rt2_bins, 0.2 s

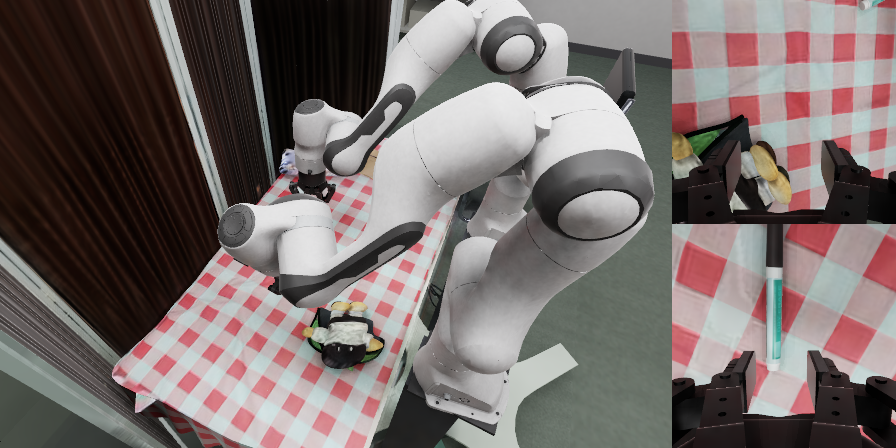R 498 6 118, 1 3 -100, -91 -41 -2, 32. L 375 274 202, -2 -42 -91, -4 -91 42, 48. Camera 66 684 934, 31 -59 -75, -89 -46 0

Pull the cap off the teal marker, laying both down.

0 128 128 128 127 128 128 161 128 128 128 128 128 128 112
